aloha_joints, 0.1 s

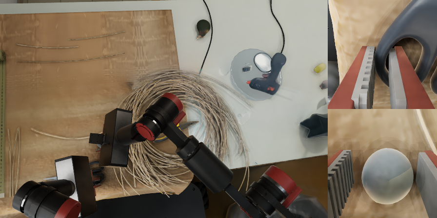R joints 152 -119 -118 -32 27 80 -39, 407 123 20, 8 37 -93, 98 -21 0, 36. L joints -87 -114 126 -120 9 120 -126, 299 148 16, 3 -30 -95, 100 10 0, 8. Camera 292 71 792, 25 -18 -95, -14 -98 15
[-1.525, -1.991, 2.194, -2.096, 0.157, 2.101, -2.191, 0.11, 2.660, -2.077, -2.063, -0.562, 0.469, 1.394, -0.683, 0.51]

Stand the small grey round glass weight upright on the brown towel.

[-1.525, -1.991, 2.194, -2.096, 0.157, 2.100, -2.191, 0.00, 2.674, -2.077, -2.054, -0.603, 0.467, 1.445, -0.665, 0.51]
